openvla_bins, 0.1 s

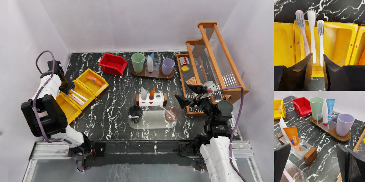R 237 -3 719, -60 -71 37, 80 -52 30, 90. L -412 -6 884, -30 17 94, 53 -79 31, 15. Camera 849, -2 -51 -86

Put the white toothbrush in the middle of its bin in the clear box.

128 128 128 128 128 128 254 128 128 128 128 128 128 41
